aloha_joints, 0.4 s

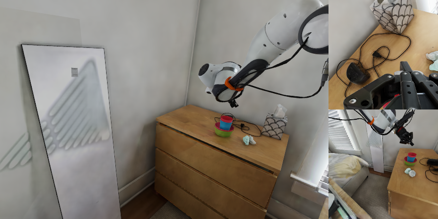R joints 5 33 -21 -97 -49 117 -32, 603 -327 217, -20 -78 -59, -77 50 -40, 0. Camera 164 589 516, 71 -60 -36, -62 -78 7
[0.088, 0.570, -0.373, -1.693, -0.854, 2.042, -0.563, 0.00]

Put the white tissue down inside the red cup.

[0.050, 0.845, -0.333, -1.374, -0.890, 1.902, -1.094, 0.00]
